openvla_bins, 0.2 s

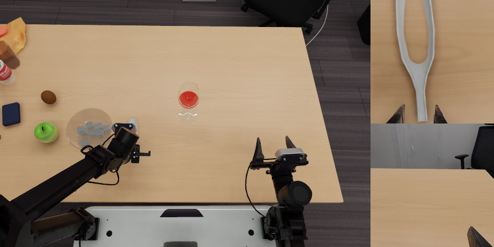R 277 55 794, -7 -90 42, 100 -5 7, 88. L -200 99 896, 1 -1 100, 100 3 -1, 25. Camera 904, 1 -40 -91

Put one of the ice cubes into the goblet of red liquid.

128 128 128 128 128 128 255 111 109 105 128 143 165 103
